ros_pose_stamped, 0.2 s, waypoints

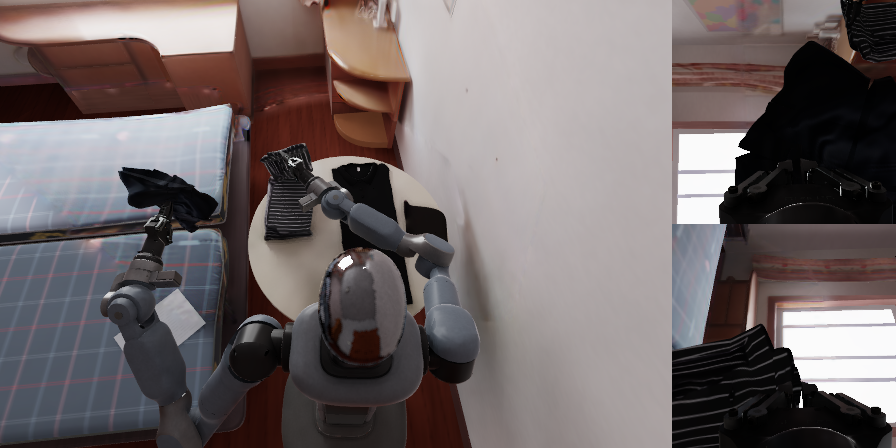R 697 248 279, 74 67 -1, 1 0 100, 9. L 383 510 441, 100 -3 -3, -4 -2 -100, 10. Camera -128 34 1257, 48 1 -88, 2 -100 0
right_pose: {position: {x: 0.6973, y: 0.2484, z: 0.2794}, orientation: {x: 0.291, y: 0.649, z: 0.643, w: 0.282}}
right_gripper: {position: 0.0095}
left_pose: {position: {x: 0.3830, y: 0.5105, z: 0.4406}, orientation: {x: -0.505, y: 0.512, z: -0.504, w: 0.479}}
left_gripper: {position: 0.0096}

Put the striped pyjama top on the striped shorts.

right_pose: {position: {x: 0.6621, y: 0.2516, z: 0.2617}, orientation: {x: 0.308, y: 0.654, z: 0.631, w: 0.282}}
right_gripper: {position: 0.0000}
left_pose: {position: {x: 0.3829, y: 0.5105, z: 0.4409}, orientation: {x: -0.505, y: 0.512, z: -0.504, w: 0.479}}
left_gripper: {position: 0.0000}
